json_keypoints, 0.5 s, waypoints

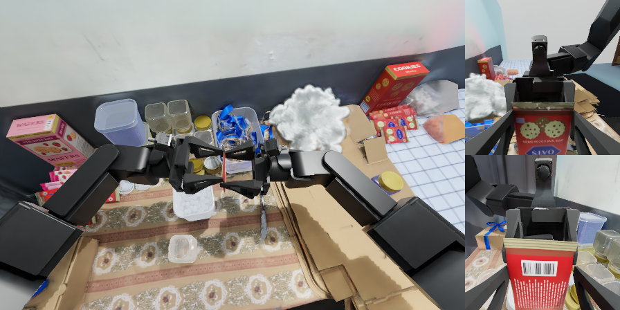R 423 39 214, 0 100 0, 100 0 0, 71. L 421 52 238, -4 -100 5, -100 4 -1, 62. Base. Camera 220 24 628, 50 0 -86, -1 -100 0
{"right": {"points": [423.8, -81.2, 214.3, 377.8, 38.6, 214.2, 468.8, 39.0, 214.5]}, "left": {"points": [425.7, 172.3, 232.7, 380.3, 54.0, 237.9, 462.3, 51.0, 238.9]}, "base": [0.0, 0.0, 0.000]}

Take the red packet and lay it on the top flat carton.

{"right": {"points": [422.8, -80.8, 213.5, 385.1, 38.8, 213.9, 458.1, 39.5, 213.9]}, "left": {"points": [426.4, 172.2, 232.7, 384.5, 53.6, 238.0, 461.2, 51.3, 238.9]}, "base": [0.0, -0.1, -0.001]}
